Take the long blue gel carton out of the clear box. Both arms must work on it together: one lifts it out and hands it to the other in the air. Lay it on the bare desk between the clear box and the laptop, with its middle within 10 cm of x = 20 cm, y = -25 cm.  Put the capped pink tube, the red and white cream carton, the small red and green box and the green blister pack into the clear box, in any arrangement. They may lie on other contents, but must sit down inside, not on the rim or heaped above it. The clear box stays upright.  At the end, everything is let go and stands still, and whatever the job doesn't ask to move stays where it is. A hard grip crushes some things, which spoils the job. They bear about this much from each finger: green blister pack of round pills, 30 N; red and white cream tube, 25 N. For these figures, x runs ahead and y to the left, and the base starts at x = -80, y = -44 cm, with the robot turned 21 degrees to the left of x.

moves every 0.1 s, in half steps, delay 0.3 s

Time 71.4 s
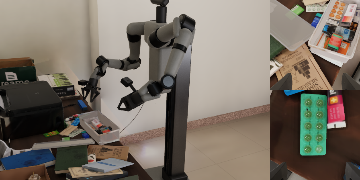C520 R427689709472589463420500560059e498645780 L484650595434558548559500581049e556559615

hold
R498516493
R494534485
R490554475
R484560471
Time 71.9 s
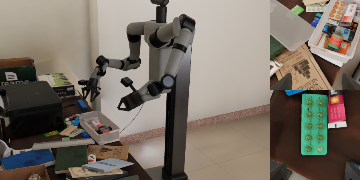C520 R427689709472589463420500560059e498645779 L484650595434558548559500581049e556559615

R485550476
R485546482
R482546485
R486538491
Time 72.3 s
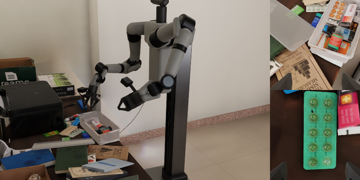C520 R427701705474589463420502560059e499647775 L484650595434558548559500581049e556559615

R489526494
R489510496
R496508501
R497504501501500503495
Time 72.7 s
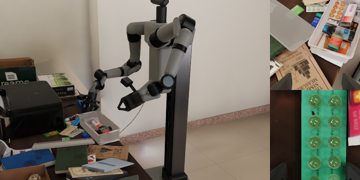C520 R425710703474589463420502560059e499648772 L484650595434558548559500581049e556559615

R496502501501500503495
R497502501499500502492
R499502502499500502492
R499502502500500500492
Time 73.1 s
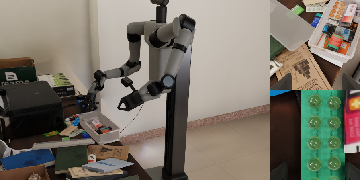C520 R424710702472588462420501561056e498648771 L484650595434558548559500581049e556559615

R501502503500500500492
R501502503500500500492
R502502501500500500492
R502502501501500498492
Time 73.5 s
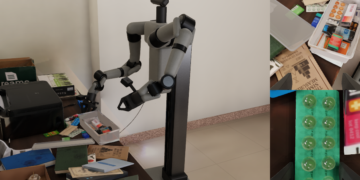C520 R423710702472588462420501560044e499648771 L484650595434558548559500581049e556559615

R502502501501500498492
R501502503500500500492
R501502504500500500492
R502504505503500499495
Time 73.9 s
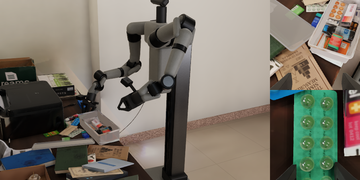C520 R423710701471588462420501561035e499648771 L484650595434558548559500581049e556559615

R503504503503500499495
R501502504501500498506
R501502504
R501482504
